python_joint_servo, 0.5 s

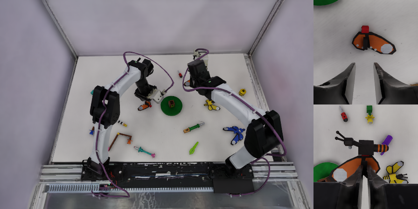R joints 29 92 74 -24 28 18, 408 -159 191, 79 -8 -60, -6 -100 6, 8. L joints -26 128 109 -72 14 98, 386 108 64, -13 -22 -97, -83 55 -1, 28. Camera -150 17 968, 48 2 -88, -1 -100 -3
right.servo_j([0.499, 1.604, 1.293, -0.426, 0.484, 0.321])
right.gripper.move(0.008)
left.servo_j([-0.460, 2.229, 1.901, -1.257, 0.250, 1.705])
left.gripper.move(0.028)

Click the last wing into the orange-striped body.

right.gripper.move(0.000)
left.servo_j([-0.476, 2.249, 1.821, -1.163, 0.255, 1.689])
left.gripper.move(0.029)
